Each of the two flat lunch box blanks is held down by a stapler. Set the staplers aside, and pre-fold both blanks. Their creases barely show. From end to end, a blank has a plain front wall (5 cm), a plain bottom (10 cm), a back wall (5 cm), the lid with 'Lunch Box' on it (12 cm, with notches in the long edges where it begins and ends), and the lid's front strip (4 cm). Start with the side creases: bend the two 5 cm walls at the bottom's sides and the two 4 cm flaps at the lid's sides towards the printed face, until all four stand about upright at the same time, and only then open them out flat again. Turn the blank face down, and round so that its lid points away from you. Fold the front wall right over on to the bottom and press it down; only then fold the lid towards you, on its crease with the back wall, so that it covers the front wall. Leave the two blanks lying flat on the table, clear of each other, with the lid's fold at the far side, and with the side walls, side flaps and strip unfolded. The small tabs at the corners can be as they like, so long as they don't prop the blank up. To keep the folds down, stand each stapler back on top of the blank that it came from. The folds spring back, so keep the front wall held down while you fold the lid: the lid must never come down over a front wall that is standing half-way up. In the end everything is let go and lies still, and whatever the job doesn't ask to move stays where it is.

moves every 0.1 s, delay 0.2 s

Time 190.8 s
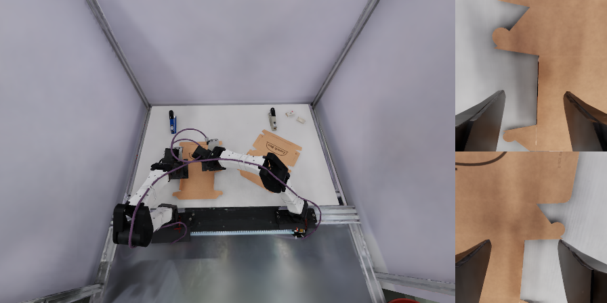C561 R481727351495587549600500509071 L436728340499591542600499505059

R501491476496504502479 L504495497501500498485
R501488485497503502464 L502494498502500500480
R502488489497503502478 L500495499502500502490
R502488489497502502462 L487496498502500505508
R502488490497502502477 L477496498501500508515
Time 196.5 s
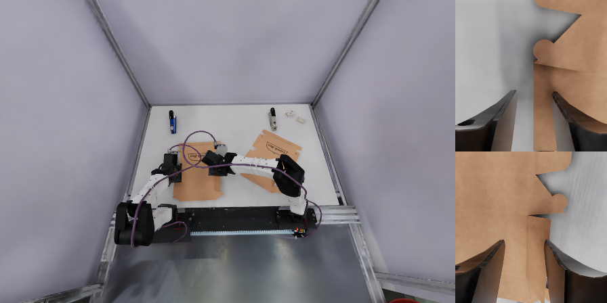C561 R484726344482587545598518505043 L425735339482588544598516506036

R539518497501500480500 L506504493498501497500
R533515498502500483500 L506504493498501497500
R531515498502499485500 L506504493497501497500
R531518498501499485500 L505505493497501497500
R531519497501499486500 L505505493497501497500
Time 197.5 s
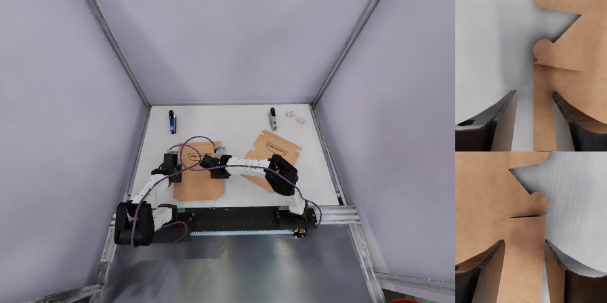C561 R488733343493589545600506504043 L425735339482588544598516506036

R530511498501499486500 L506504493497501497500
R528510497501499487500 L505505493497501497500
R524508497500499489500 L506504494498501497500
R519506497500500491500 L506504493498501497500
R511503497499500495500 L506504493497501497500
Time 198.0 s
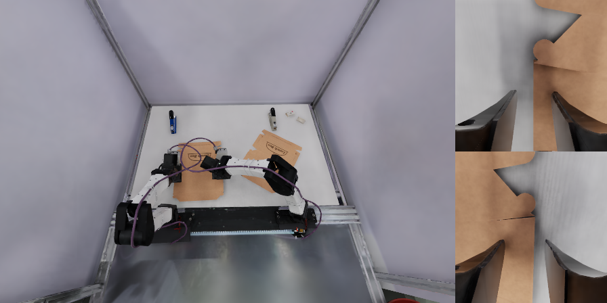C561 R492735343498589546600500505043 L425735339482588544598516506036

R507502498499500497500 L505505493497501497500
R505502497 L505505493497501497500
R504502497 L506504493497501497500
R504502497 L506504494498501497500
R503502497 L506504493497501497500
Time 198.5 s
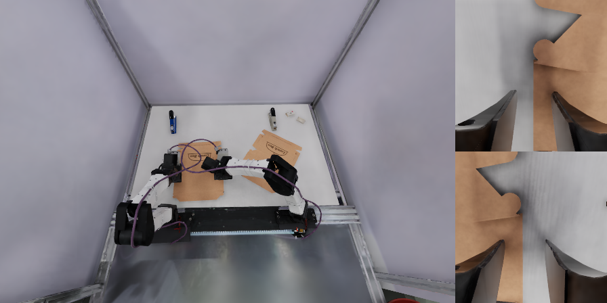C561 R494735343501588547600496505043 L425735339482588544598516506036

R503502497 L506504493497501497500
R503502498 L506504493497501497500
R502502498 L506504493498501497500
R502487498 L506497496498501497500
R502471498 L506490498497501497500
R502471498 L505491497497501497500
R500457500 L508484501497501497500
R492444505502500507500 L511477508499501497500
R498440508504496510500 L522474518503502500500
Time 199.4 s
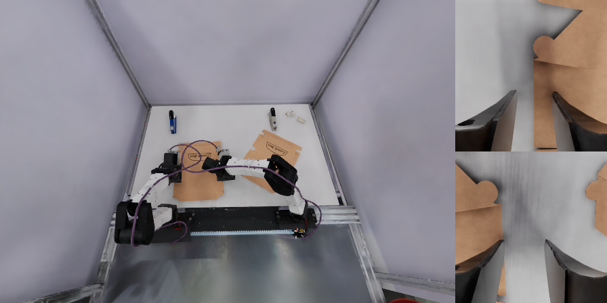C561 R499735341509590544599487506043 L425734338482589542598517506036

R508441509506492512500 L532475525507502504500
R511452509505492512500 L532481521507502504500
R519465507505491510500 L530482522508499506500
R519474509504490509500 L529480526510497507500
R523478508504488509500 L534478531512497508500
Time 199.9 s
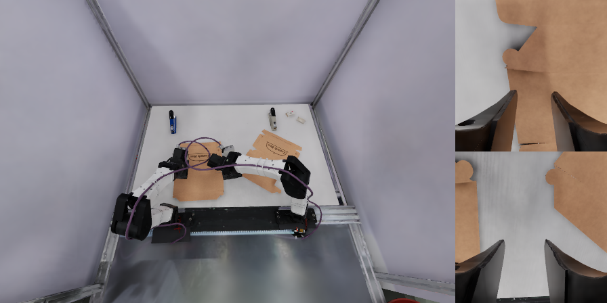C561 R508722339508589544598484513043 L434730343483589543598520498036

R507477510504491512500 L527481525511497506500
R504474512505490514505 L525480526512496506500
R505475512506489514505 L526479528513496506500
R515477509505487513500 L535476533513497507500
R504477510505490513500 L529479526511498505500
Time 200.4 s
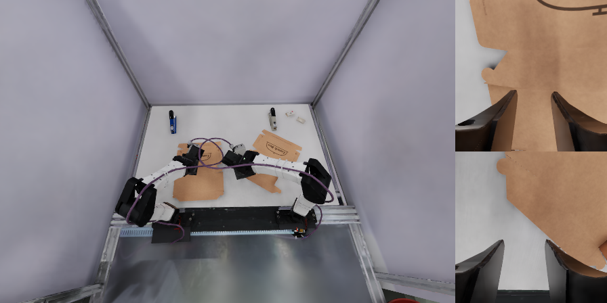C561 R524718339507590544595481524046 L445728349475584549595530498036

R504475513506490514500 L527478525511497505495
R506477512506488513500 L526478523511497507495
R516479509505486511500 L534477528512499508500
R507478511506490512500 L528480521510499506500
R506477513506489512500 L526481518510499507500
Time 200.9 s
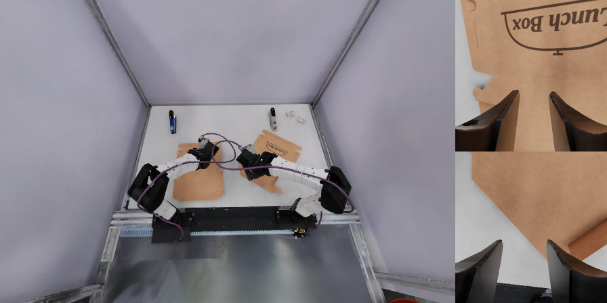C561 R537716337502590543591481536048 L457725359469576556592539499032

R509479511506487511500 L527480516509498509500
R519480510505485510500 L537479519510499511500
R524476511507485511505 L544483515508499513500
R524475510507483510505 L541485510506498515500
R525477508506482508500 L538485506505497517500
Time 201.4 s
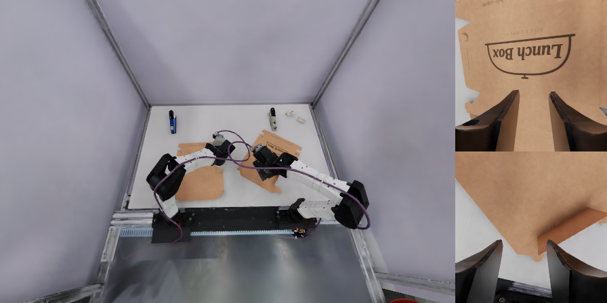C561 R550712338495590543587483546049 L471723366463569563588548499031

R526479507505481507500 L535485502504497518500
R526479507506480507500 L532485499503497519500
R524480507506480506500 L527485497503497519500
R512482508507482506500 L514483496502497516500
R507483510507482506500 L502486494502498512500
